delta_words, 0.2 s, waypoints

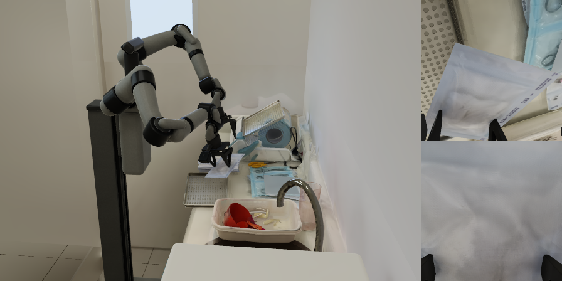R 44 721 1687, 29 95 10, -84 20 51, 65. L 61 644 1787, 29 91 -30, 94 -34 -11, 82. Camera 829, 0 34 94, 100 0 0

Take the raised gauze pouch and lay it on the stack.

R right 11 up 9 away 16 ccw 9 tipright 3 close 5 L right 0 open 1
